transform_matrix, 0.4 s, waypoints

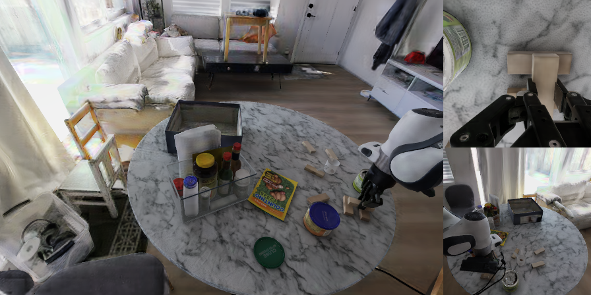R 402 -209 41, 0 0 -100, -50 87 0, 24. Camera 370 452 604, 59 -51 -63, -62 -78 6
matrix: -0.869 -0.495 -0.002 0.402 -0.495 0.869 -0.001 -0.209 0.002 0.000 -1.000 0.041; gripper: 0.024

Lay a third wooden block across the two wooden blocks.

matrix: -0.869 -0.494 0.002 0.406 -0.494 0.869 0.000 -0.210 -0.002 -0.001 -1.000 0.033; gripper: 0.000
